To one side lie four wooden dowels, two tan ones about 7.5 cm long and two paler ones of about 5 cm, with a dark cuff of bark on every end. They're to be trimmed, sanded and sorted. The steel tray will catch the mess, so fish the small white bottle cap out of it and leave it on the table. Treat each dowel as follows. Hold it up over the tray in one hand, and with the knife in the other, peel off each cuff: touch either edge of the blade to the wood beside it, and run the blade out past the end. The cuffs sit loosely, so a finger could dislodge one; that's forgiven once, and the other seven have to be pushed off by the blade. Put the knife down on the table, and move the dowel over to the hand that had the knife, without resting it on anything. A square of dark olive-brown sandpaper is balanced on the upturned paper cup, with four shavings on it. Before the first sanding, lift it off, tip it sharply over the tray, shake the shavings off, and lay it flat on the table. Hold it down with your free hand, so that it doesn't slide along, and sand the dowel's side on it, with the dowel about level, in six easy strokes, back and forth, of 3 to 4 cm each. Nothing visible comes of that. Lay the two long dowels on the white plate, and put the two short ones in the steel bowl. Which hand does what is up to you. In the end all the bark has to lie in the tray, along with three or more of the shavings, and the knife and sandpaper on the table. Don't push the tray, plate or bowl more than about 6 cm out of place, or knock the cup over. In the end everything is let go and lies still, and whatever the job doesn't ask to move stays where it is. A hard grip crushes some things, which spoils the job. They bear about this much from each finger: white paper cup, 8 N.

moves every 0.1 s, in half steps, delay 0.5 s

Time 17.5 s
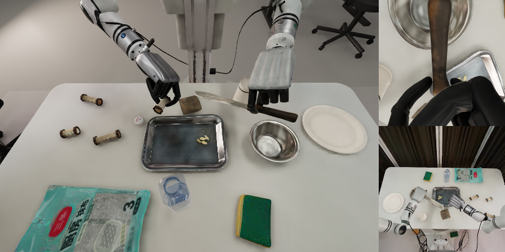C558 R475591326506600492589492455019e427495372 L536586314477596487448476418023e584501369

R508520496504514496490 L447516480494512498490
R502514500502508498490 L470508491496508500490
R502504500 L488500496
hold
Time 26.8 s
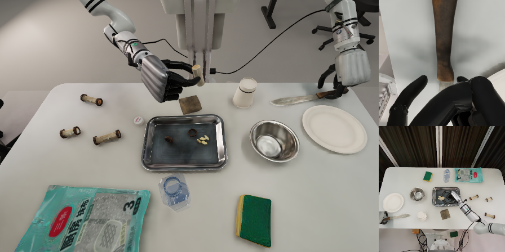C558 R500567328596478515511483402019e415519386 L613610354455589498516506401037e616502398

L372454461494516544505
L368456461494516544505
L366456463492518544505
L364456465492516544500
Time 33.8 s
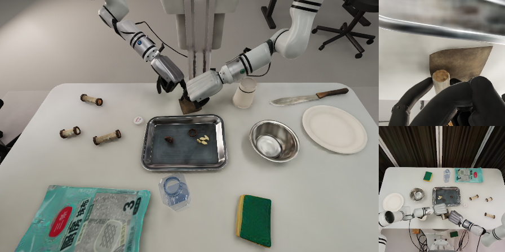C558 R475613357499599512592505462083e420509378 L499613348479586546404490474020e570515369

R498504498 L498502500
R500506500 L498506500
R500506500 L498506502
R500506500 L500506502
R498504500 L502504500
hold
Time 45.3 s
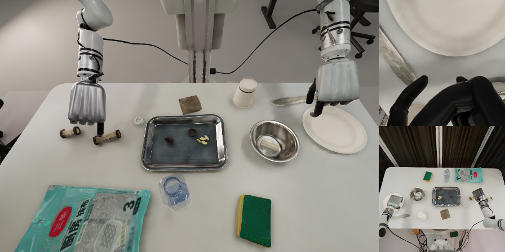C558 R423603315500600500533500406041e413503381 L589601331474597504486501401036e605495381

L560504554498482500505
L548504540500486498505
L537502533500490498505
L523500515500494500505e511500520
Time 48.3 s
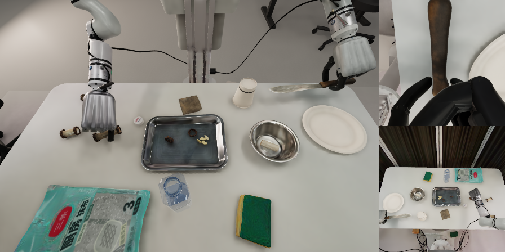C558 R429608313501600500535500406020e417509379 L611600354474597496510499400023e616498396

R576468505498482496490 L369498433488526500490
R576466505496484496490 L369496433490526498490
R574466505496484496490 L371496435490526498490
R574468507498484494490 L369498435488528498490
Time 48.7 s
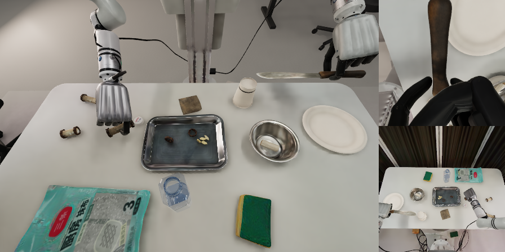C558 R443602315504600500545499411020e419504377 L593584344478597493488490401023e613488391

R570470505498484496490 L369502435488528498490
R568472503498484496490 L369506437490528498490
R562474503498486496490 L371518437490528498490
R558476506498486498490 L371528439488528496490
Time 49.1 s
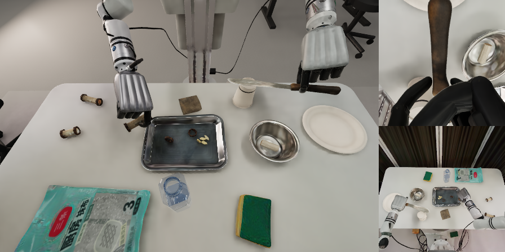C558 R458597317506600500555496417020e422500375 L568583330478597490470484406023e603495380

R552478506500488498490 L380536447490526498490
R546480504500490498490 L386538453492526498490
R536492503498490498490 L406534458492522498490
R532504503500488496490 L416528463492518498490
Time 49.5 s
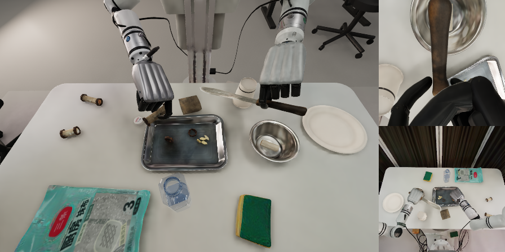C558 R472591318510600500564494423020e426497372 L542585317477597488452478415023e590500371

R520516503500490498490 L435522473494514498490
R506522502500494500490 L447516480496512500490
R500516504 L472506489496506500490
R498506502 L490500496
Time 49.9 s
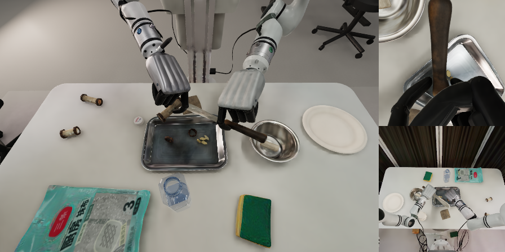C558 R482587319511599500570492429020e429495371 L520592306477596486437474427023e576508368

L496496498
L500492494
L500492494
L500492494
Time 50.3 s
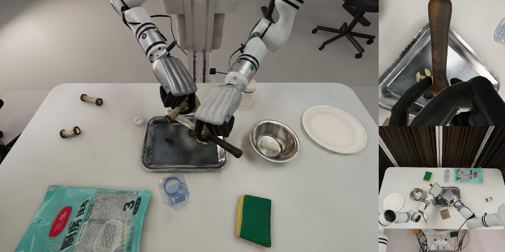C558 R486590319512599501574491433020e430497371 L509597301476596485431472433023e567514368

L500494496
L500496496
hold
hold
hold
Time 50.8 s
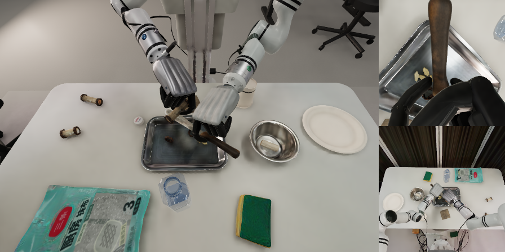C558 R485590320512599501574491433020e430498371 L508597301476596485431472434023e566515368

hold
R510510500 L502498498
R518518499498502500490 L506496496502502498490
R524522501 L508490496
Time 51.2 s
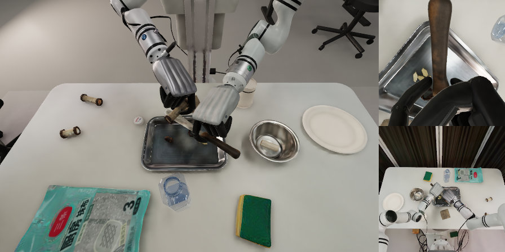C558 R485590320512599501574491433020e430498371 L508597300476596484431472434023e566515368

R528522499498502500490 L510484496502502496490
R520514499 L506484498
R512506502 L504486496
R504498498 L496492494
L490494488
L483492485
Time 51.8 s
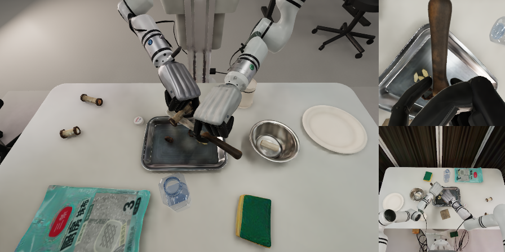C558 R488594319512599500573491432020e433502371 L509595300477596485430473434023e567513367

R504500502 L481494483
R504500502 L477494481
L475492481
R494500492494502506490 L479508487508498496490
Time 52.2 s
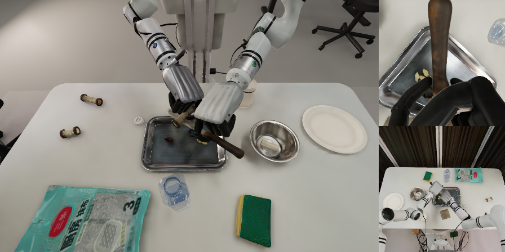C558 R490595319512599499572491432020e435504371 L509593299478596486429474434023e567510366

R483500483487506515490 L488524492516496489490
R473500469477508521490 L488522492523494479490
R468500463471510525490 L486510491527492475490
R468500463469510527490 L481492487527492477490
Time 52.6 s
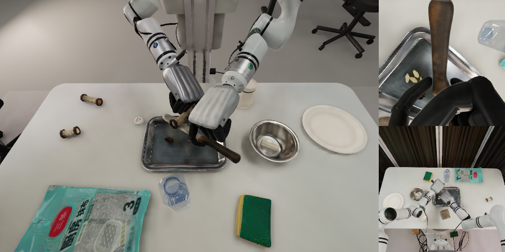C558 R490595319512599499573491432020e435504371 L505591295478596485429474434023e564509366

R473500469473510525490 L484486489527492479490
R481500481483506515490 L488482494517494487490
R492500492492502504490 L488482498506498496490
R496498496 L504494506
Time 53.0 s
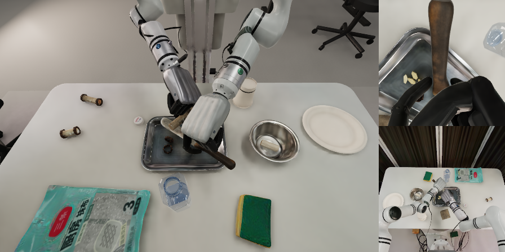C558 R486595315499599487571491430020e439508371 L503595292489599496430490430023e557505365

R496500498 L511500514
R496500498 L517502519
R494500498 L521500517
R494500498 L523500519
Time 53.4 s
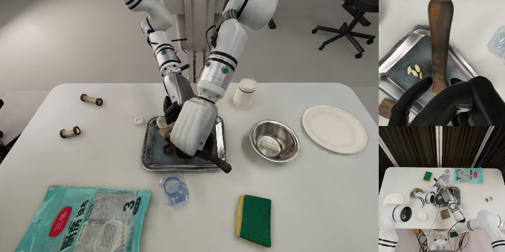C558 R482596310485595472569490428020e445514373 L501592290501599510433508426023e545496365

R494500498 L525500523
R496488498519494483490 L521500519
R494478498539488464490 L519498513
R486468489537488466490 L516500511
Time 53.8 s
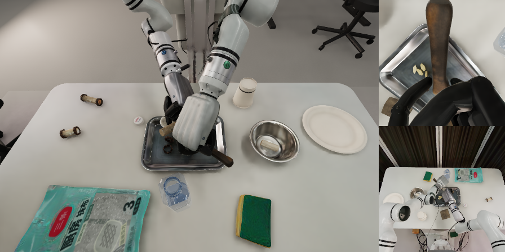C558 R482595309485595472569489428020e445514373 L502592293502599510433509426023e546493364

R488476494531488473490 L514502511
R496488502517492485490 L508502506
R494494498 L504502502
R504500502
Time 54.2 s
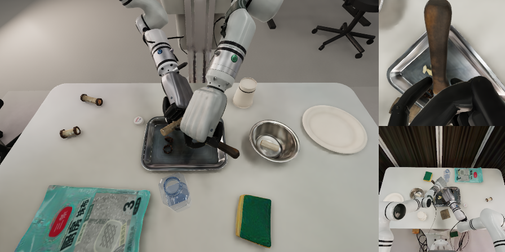C558 R482595310495598482570490429020e441510372 L506591297502599511433509426023e549491364

hold
hold
hold
hold
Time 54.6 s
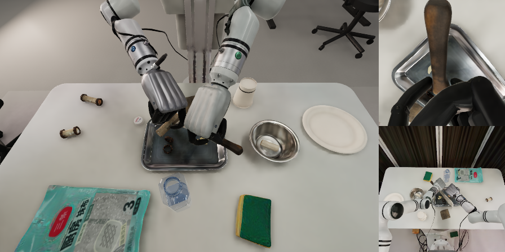C558 R480591309512599499572491431020e429498371 L508591299502599510433509426023e551490363

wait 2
R500488504506502488490 L520492511502496502490
R498476508513504473490 L541484520502492504490
R492470506515506469490 L571472531500486504490
R492472508515506469490 L590462538500480506490
R496472512511506470490 L610458548500478508490
R498474512507506468490 L620454549500476508490
R502474512505506466490 L626464553500474508490
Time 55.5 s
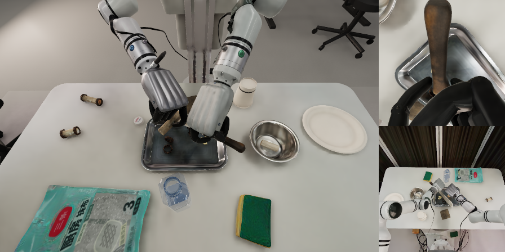C558 R481589310519598503571488430020e427497372 L511591301501599512434509425023e554488363

R500474512503506466490 L626470553500474508490
R502476512505504464490 L628484559500474508490
R507478514505504464490 L628490559500476508490
R511480516507502466490 L629496561502476508490
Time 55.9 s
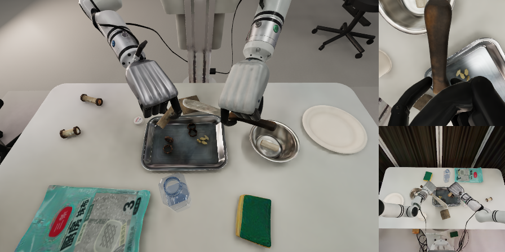C558 R481583312543590511563479426020e418496376 L528584311494599513444507417023e567479364

R515482515509502466490 L629498561502474508490
R515484513509502466490 L629500561502474506490
R517486517511502466490 L629500563502476506490
R519488517513502467490 L629500563500476508490
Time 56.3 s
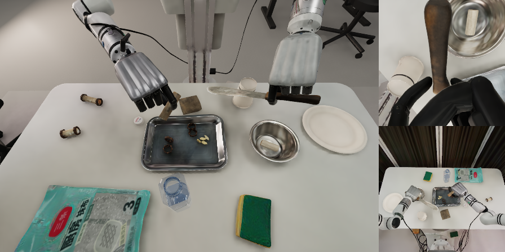C558 R482578315566574512553466422020e412500381 L553580322485598512459505409023e585474370

R521488517515502467490 L633502565502476506490
R521490517517502467490 L625526563502474506490
R521492517519502467490 L617550559504472506490
R523494517519502469490 L584586551504474508490
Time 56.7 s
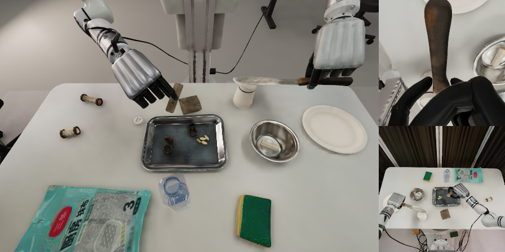C558 R485574318583554515541460418020e410506384 L578579335476597510475504403023e602473382

R525494517521502471490 L560610538504478508490
R525494515521502471490 L529612529504480510490
R523494513523504471490 L521604521502482508490
R521494515523504473490 L509584514502486508490
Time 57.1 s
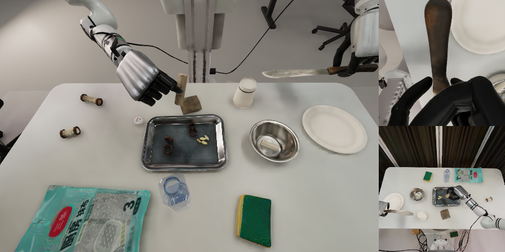C558 R489571321594529519530461413020e410511385 L603582347468595505493503400023e613475394

R521494515525504471490 L504572510502490506490
R521496515523504473490 L498552506502492504490
R521496515519506475490 L496538506502494504490
R512498510511504484490 L496522502502498502526
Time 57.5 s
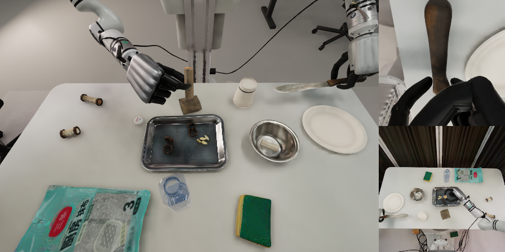C558 R494569324598505520521470407020e412515386 L615601353463593501509505401023e617491398

R504500504504502494490 L498512502502500500526
L498504502500500500517
L498504502500500500506
hold
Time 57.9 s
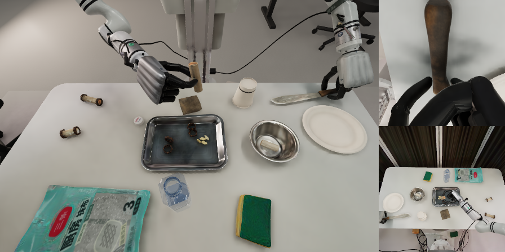C558 R498568327597483517513482403020e413518387 L616614354460591499516506401023e616503399

hold
hold
hold
L494478500500500502500
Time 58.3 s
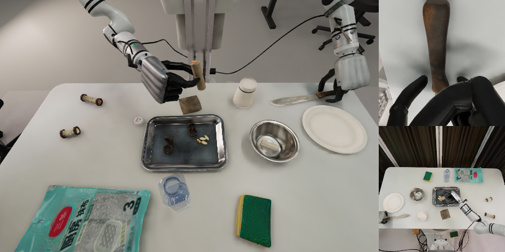C558 R499568328596478515512484402020e414520388 L616615354459591499517506402037e616505399

L490456498500500504500
L451448480497506518505
L413452466493510532505
L382456463494514540505
L378456461494516542500
L372456461494518544500
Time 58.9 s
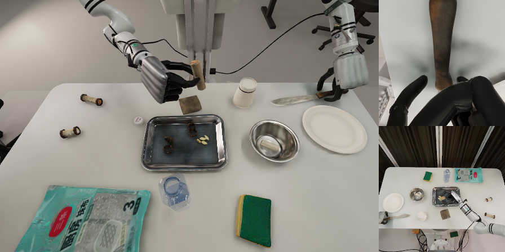C558 R499568328596477515511485402020e414520388 L615614355458591500517507402037e616504399

L372456461492516544500
L372458461492516544505
L368460463492516544505
L368460463492516544505
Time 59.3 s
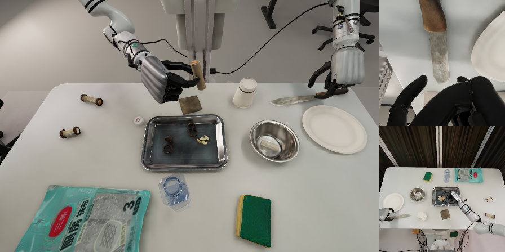C558 R499568328596477515511484402020e414520388 L596604349437577499509507401038e616497397

L366458463492516546500
L366458463492516546500
L364458465492516546500
L369462467492516542505
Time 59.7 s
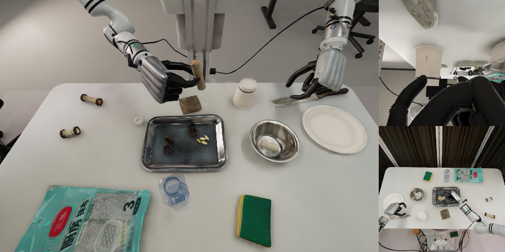C558 R499568328596477515511484402020e414520388 L570595341415552504498503400038e614499394

L375464471492516540505
L393468476493514536500
L405472482495512530500
L425478485495508522500
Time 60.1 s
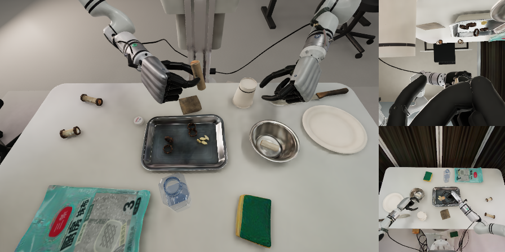C558 R499568328596477515511484402020e414520388 L544587333403522510488495401039e608509388

L437482489497506520500
L464490495498504512500
L484496503
L496496502
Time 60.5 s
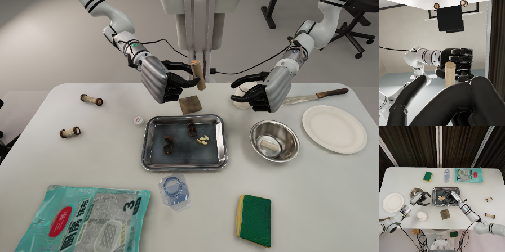C558 R499568328596477515511484402020e414520388 L522580326402495519482487402040e596520384

hold
hold
hold
hold
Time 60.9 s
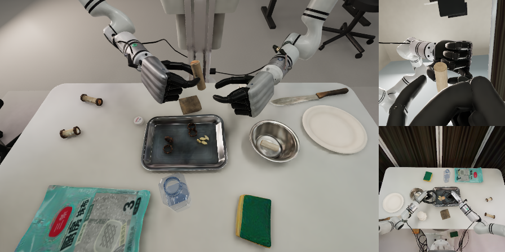C558 R499568328596477515511484402020e414520388 L513577324404485522481483403040e588526382

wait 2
L486496505498502500500
L472494509496502502500
L462492512
L460494512
L468496507
L476498505
L488500502502500500460
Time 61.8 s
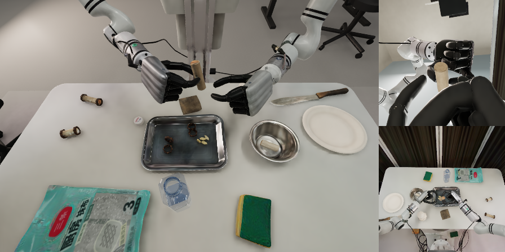C558 R499568328596477515511484402020e414520388 L511576325404485523480482404040e588526382

L496502500502500500460
L500504498500500500483
L500504500500500500484
L502504500500500500484
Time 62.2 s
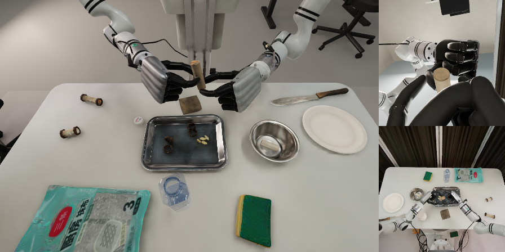C558 R499568328596477515511484402020e414520388 L504575327404484524479481404040e586527381

R500500500500500500526
R500500500500500500526
R500500500500500500518
R500500500500500500506
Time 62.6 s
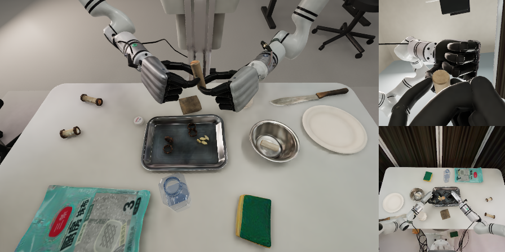C558 R499568328596477514511485402020e414520388 L503574327404484524479481404021e586527381

hold
hold
hold
R478506497500500500508 L512506500498502496490
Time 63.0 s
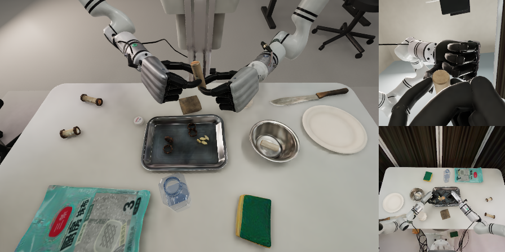C558 R499568328596477515511485402034e414520388 L503575327404484524479481404021e585527381

R454510492500500500508 L526514501494506492490
R446524498493494522511 L524524507485512483490
R454530510486488543509 L515532515479516475490
R467528517484484549510 L507536522477516473490
R477528519484482549508 L505536524475512471490
R481528519484482549509 L501536526477512469490
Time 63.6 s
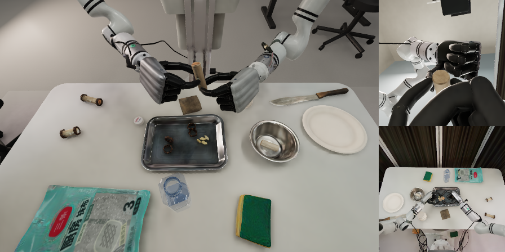C558 R497568328596476515511485402037e413519388 L504576327404485525478481404021e586527381

R481528519484482549507 L501534526479512471490
R479530519484482547509 L501534522479514471490
R479530519484480547508 L497534524481516471490
R479532521486478547510 L495532522481518469490
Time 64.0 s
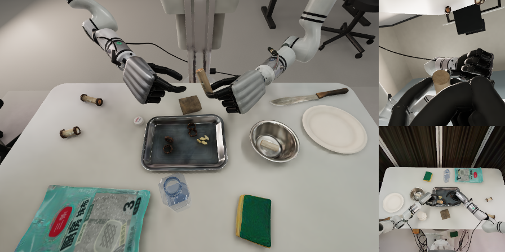C558 R488574330597506524524480405046e408511387 L508583330406507535465473411021e586527381

R479530521486478547508 L493532522483520471490
R479534525484478547510 L489528520483522473490
R481536527484476545508 L487528521483522471490
R479538529484474543511 L485526523483524473490
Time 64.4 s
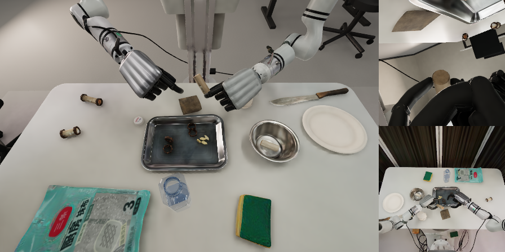C558 R484580334584543533544480413052e407501385 L508591335414533539450468419021e586525380

R479540531484474541509 L485524521485526475490
R481544535482472539512 L483524519485528475490
R486546541479470535510 L483522519483528475490
R488550545477470533512 L483522521483530475490
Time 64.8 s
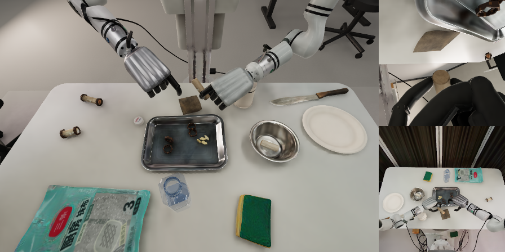C558 R480587339558573538564488424060e409494382 L507598340430556544433471432021e585521376

R488554549475468529510 L483522521483530477490
R494556548475472523512 L483526515485528481490e470494489
R496558544475474517510 L483530515487528483490
R505548528486486505506 L484528511492518490490
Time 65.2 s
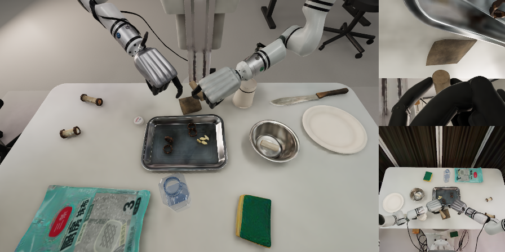C558 R475596345525591533580500440069e413493379 L504604344451573548417478448021e580516372

R515538515494496494500 L486524507496510496490
R510520504498498494500 L492514504
R502508506 L494502504
L496498502
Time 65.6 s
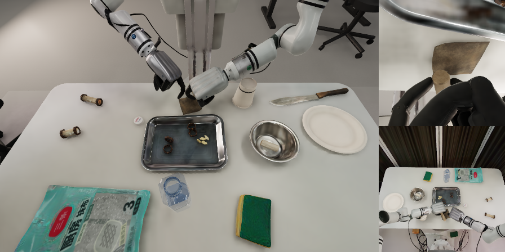C558 R473607354499599517591508459081e416502378 L501610348473584547406487468021e574514369

L498498500
L498496500
L498496500
hold
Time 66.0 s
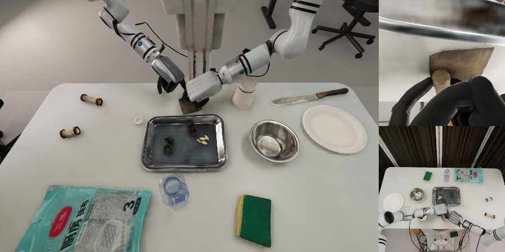C558 R475613357500599513593505462083e417511381 L499614349479586546404490474021e570516369

hold
hold
R500504500 L500502500
R500506500 L500506500
R502506504 L500508500
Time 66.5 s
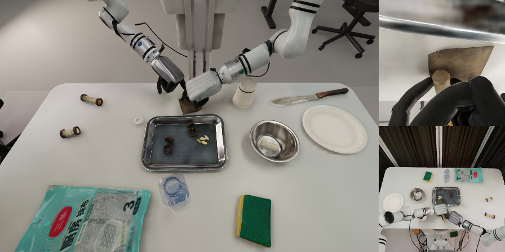C558 R475613357500599513593505463083e417511381 L499614349479586546404490474021e570516369

R502506504 L500508504
R500504502 L500506504
R500504502 L500504502
hold
hold
